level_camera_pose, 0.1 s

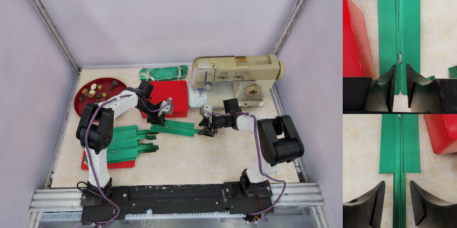R 120 908 460, -88 47 12, 14 1 99, 42. L -60 898 492, 71 68 -15, -17 -3 -98, 17. Camera 954, -2 86 51, 100 2 0
R530727365412547512514501599042 L485725373571568485483497402017

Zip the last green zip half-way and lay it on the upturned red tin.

R529729366413547512515501599042 L486729373571569485482497402017
